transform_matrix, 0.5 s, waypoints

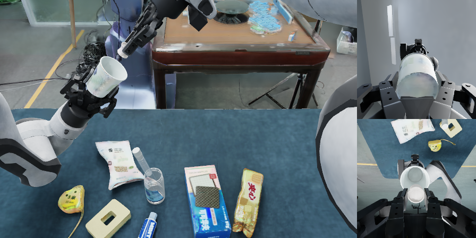R 568 82 461, -1 67 -74, -100 -1 0, 27. L 571 168 357, 1 -67 74, 0 74 67, 60. Camera 9 -23 747, 73 0 -68, 0 -100 -1
right matrix: 0.010 -1.000 -0.011 0.568 -0.744 -0.015 0.668 0.082 -0.668 0.002 -0.744 0.461; gripper: 0.027
left matrix: 1.000 0.000 0.012 0.571 0.008 0.744 -0.668 0.168 -0.009 0.668 0.744 0.357; gripper: 0.060

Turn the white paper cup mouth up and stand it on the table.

right matrix: 0.008 -1.000 -0.010 0.568 -0.744 -0.013 0.668 0.119 -0.668 0.002 -0.744 0.419; gripper: 0.000
left matrix: 1.000 -0.001 0.013 0.571 0.009 0.745 -0.667 0.169 -0.009 0.667 0.745 0.357
